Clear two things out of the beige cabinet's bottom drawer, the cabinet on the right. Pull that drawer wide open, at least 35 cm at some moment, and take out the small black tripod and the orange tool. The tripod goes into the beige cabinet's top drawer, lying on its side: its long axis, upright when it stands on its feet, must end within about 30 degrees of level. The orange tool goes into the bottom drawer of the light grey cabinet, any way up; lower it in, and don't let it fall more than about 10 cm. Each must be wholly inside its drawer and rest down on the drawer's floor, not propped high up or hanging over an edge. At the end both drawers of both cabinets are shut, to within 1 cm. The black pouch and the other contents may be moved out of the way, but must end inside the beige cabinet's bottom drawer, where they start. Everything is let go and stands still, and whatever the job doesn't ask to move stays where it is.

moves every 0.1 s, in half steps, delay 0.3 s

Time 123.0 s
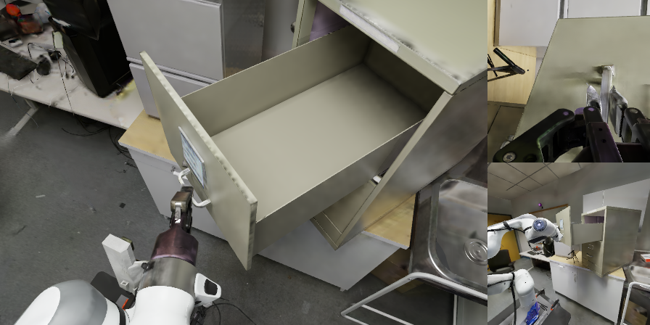C557 R467643326501525597505403525017e372674205

R418496445497496490490
R429496453497498490490
R437496458497498492490
R443496460497498492490
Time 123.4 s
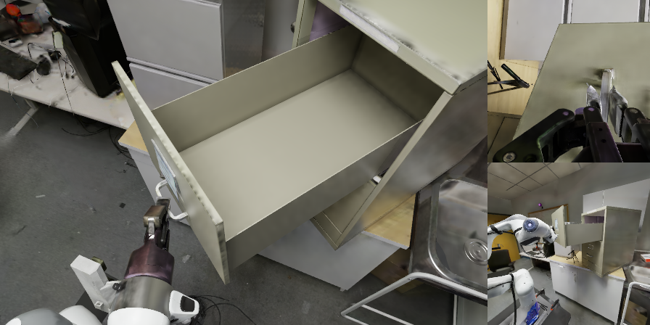C557 R458643320497525597503403525017e367682203

R444496463497498492490
R450496465497498492490
R450496465497498492490
R448496465497498492490e466544502
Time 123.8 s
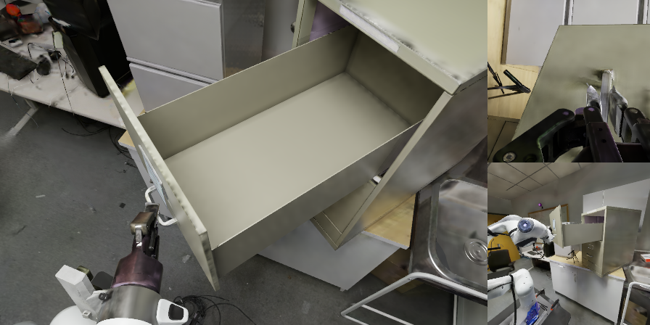C557 R454643318496525597503403525016e365685202

R450496465497498492490e465542504
R454496468497498492490
R459494471497500492490
R465494475497500492490
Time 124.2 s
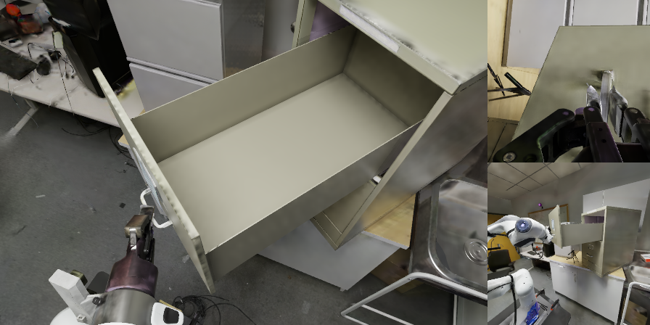C557 R452643316495525597502403525017e363687202

R467494478499500492490
R469494478499500492490
R469494478499500492490
R469494478499500492490
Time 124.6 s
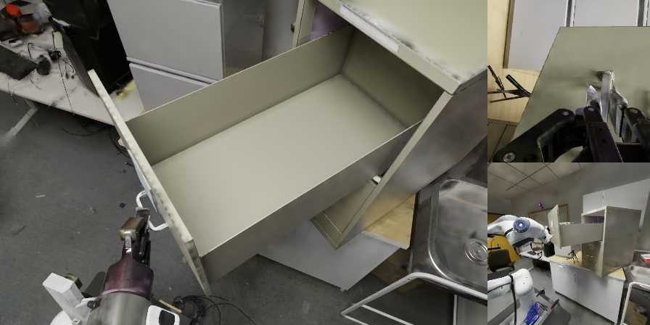C557 R450643315495525597502403525017e362688202

R469494478499500492490
R461490455499502494540
R452486433499502494540
R438486434496504499540
R434496447491510505534
R434522496484516516531e432540544
R437538536479520524523e428526557
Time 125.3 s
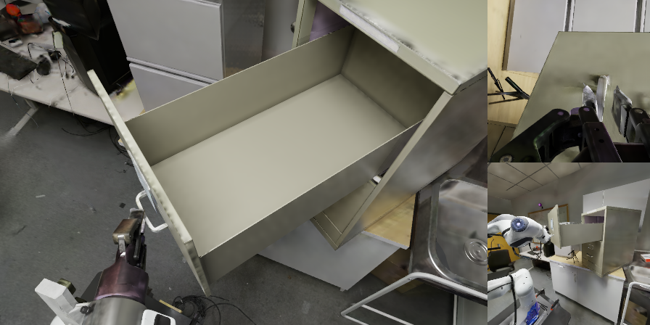C557 R447641312494524597500403524028e361690202

R449544556479522524514
R454550573481522526510
R458554579482522528505
R455558583484522530500
